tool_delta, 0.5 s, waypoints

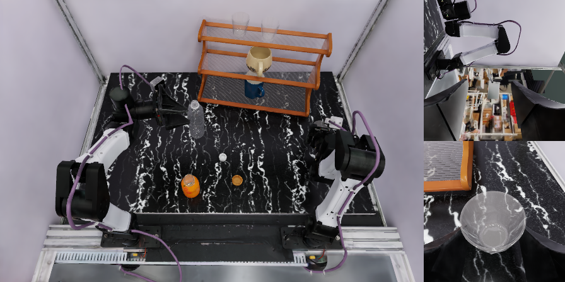R 419 915 573, 24 20 95, 97 1 -25, 62. L -96 654 477, 99 1 15, 0 -100 2, 57. Camera 967, -2 86 50, 100 2 0

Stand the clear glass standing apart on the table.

R494502495500502499468 L500500500500500500499
